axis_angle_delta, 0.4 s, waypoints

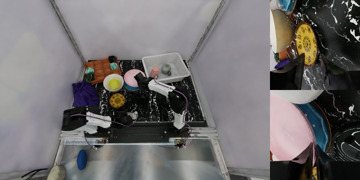R 383 -32 100, 59 -7 -80, -76 -39 -52, 4. L 179 120 58, 85 -21 -48, -52 -31 -79, 29. Camera -178 15 971, 51 0 -86, 0 -100 0

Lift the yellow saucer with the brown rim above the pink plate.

right position: 0.2 -0.5 0.4; rotation: -0.56 -0.59 -0.58 1.8; gripper: 0.0
left position: 0.0 0.0 0.0; rotation: 0.14 -0.78 0.60 0.1; gripper: 3.0
